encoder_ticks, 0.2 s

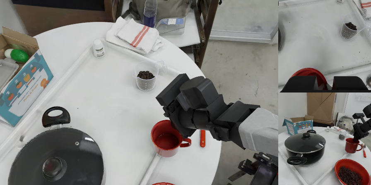R joints -18 85 47 -13 -4 -6, 333 -99 117, 63 -13 -77, -19 -98 1, 4. Camera 268 206 776, 27 -45 -85, -85 -52 0
1843,3011,2582,1904,1998,1984,4

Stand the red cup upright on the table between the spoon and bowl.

1775,2834,2428,1930,1944,1939,0
